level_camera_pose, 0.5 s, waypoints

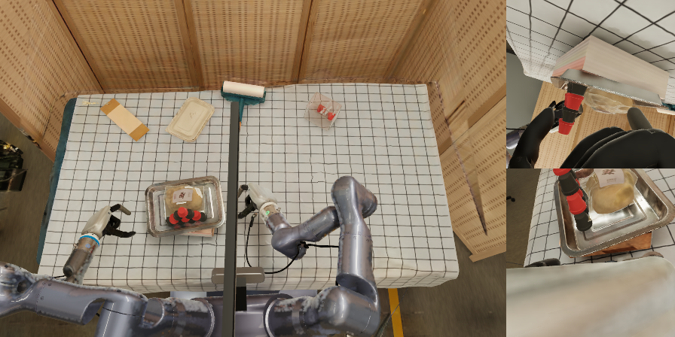R -41 1221 395, -79 60 -14, 5 29 96, 67, tips -2 85 131, -8 141 144, -23 81 103, -33 82 79, -50 83 72. L -376 1222 340, 87 44 25, -38 24 89, 68, tips 20 82 131, 35 136 144, 35 78 87, 45 82 71, 57 84 57. Camera 1322, 1 92 40, 100 -1 0
R490805349421560486505529596067t500500500i500500500m500500500r500500500l500500500 L406805335587544525462524589068t500500500i500500500m500500500r500500500l500500500

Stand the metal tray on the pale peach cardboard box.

R494803350422561489507527596076t500499501 L402803335586545526461521590076i500501500
